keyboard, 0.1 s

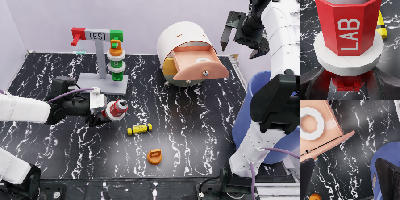R 320 394 626, 16 79 59, 95 4 -30, 86. L -113 622 517, 90 35 26, 13 35 -93, 46. Camera 708, 4 72 69, 100 -6 0

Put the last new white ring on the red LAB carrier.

R> a5 f5 w6 k1 q1 L> x46
